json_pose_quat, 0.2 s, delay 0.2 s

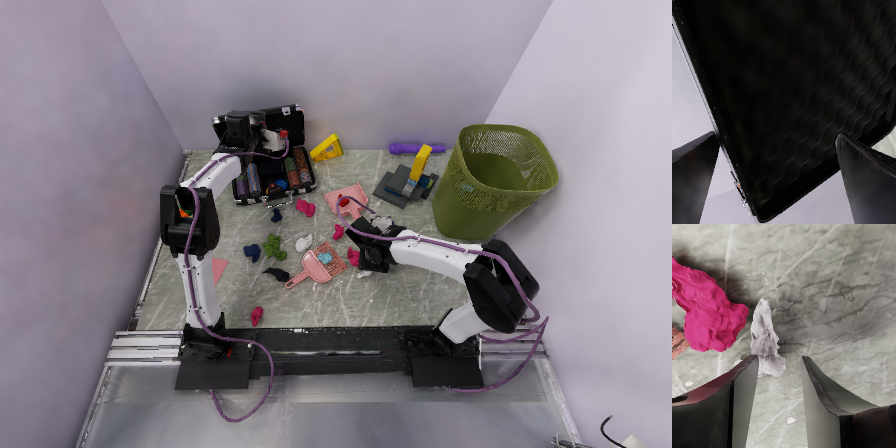R 221 -125 40, 39 -6 -92, -14 -99 1, 34. L 644 281 211, 93 -1 -37, -37 2 -93, 88. Camera -122 7 858, 52 -3 -86, -2 -100 2
{"right": {"position": [0.221, -0.125, 0.040], "rotation": [0.018, 0.978, -0.066, 0.199], "gripper": 0.034}, "left": {"position": [0.644, 0.281, 0.211], "rotation": [0.401, -0.577, 0.592, -0.396], "gripper": 0.088}}

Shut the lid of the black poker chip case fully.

{"right": {"position": [0.224, -0.125, 0.023], "rotation": [0.018, 0.976, -0.073, 0.206]}, "left": {"position": [0.586, 0.264, 0.209], "rotation": [0.396, -0.587, 0.587, -0.393]}}
